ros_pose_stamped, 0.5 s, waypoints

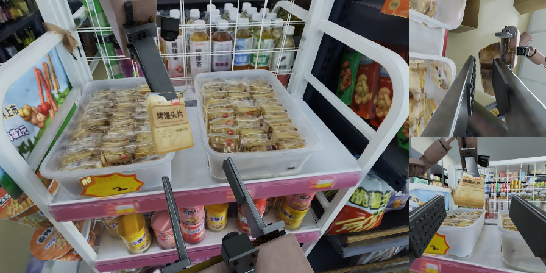R 402 -124 133, 47 82 34, 87 -50 0, 71. L 450 -21 188, -19 -66 -73, -38 -64 67, 16. Camera 275 -234 345, 59 48 -65, 63 -78 0
right_pose: {position: {x: 0.4023, y: -0.1243, z: 0.1328}, orientation: {x: -0.498, y: -0.288, z: -0.708, w: 0.410}}
right_gripper: {position: 0.0705}
left_pose: {position: {x: 0.4500, y: -0.0214, z: 0.1878}, orientation: {x: 0.904, y: -0.216, z: -0.019, w: 0.368}}
left_gripper: {position: 0.0162}

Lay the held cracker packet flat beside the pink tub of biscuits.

right_pose: {position: {x: 0.4024, y: -0.1246, z: 0.1327}, orientation: {x: -0.498, y: -0.288, z: -0.707, w: 0.411}}
left_pose: {position: {x: 0.4542, y: -0.0248, z: 0.1882}, orientation: {x: 0.899, y: -0.203, z: -0.024, w: 0.387}}
left_gripper: {position: 0.0134}
